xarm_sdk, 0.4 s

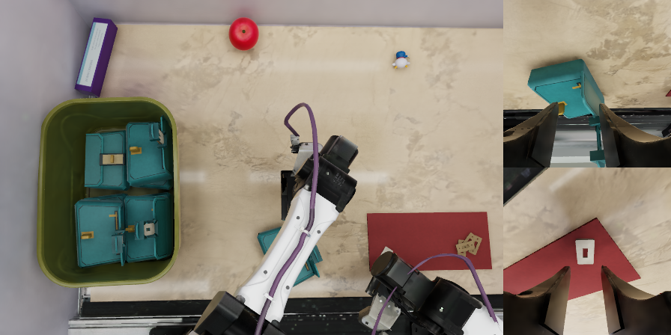R 170 -154 47, -1 1 -100, 55 83 1, 36. L 291 65 108, -8 0 -100, 1 -100 0, 40. Camera 307 199 870, 12 -4 -99, -1 -100 4
right.set_servo_cartesian([169.9, -154.1, 47.5, 179.6, -0.9, 146.5])
right.set_gripper_position(362)
left.set_servo_cartesian([291.0, 65.5, 107.6, -179.9, 4.4, 0.4])
left.set_gripper_position(397)

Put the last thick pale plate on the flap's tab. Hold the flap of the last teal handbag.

right.set_servo_cartesian([171.2, -162.3, 45.6, 181.1, 0.1, 147.0])
right.set_gripper_position(357)
left.set_servo_cartesian([290.8, 66.2, 105.2, -179.5, 5.1, 0.4])
left.set_gripper_position(400)
